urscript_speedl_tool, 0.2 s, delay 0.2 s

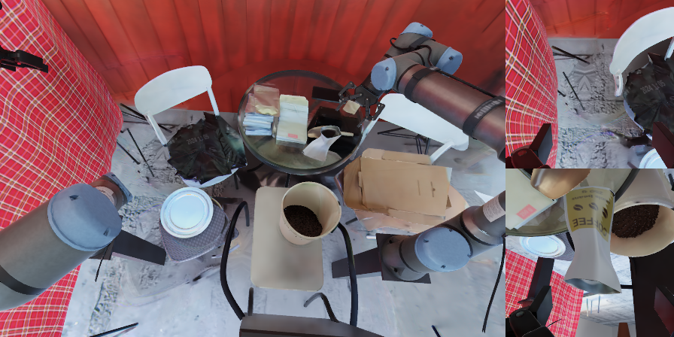R 334 706 538, -50 75 -44, 71 5 -71, 88. L -622 517 563, 2 87 49, 100 0 -5, 87. Camera 946, 1 90 44, 100 -1 0

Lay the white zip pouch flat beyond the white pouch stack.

speedl(in_tool([0.001, 0.004, -0.005, -0.01, 0.01, -0.01]), a=5) # right
rq_move(0) # right
speedl(in_tool([0.000, 0.000, 0.000, 0.00, 0.00, 0.00]), a=5) # left
rq_move(1) # left
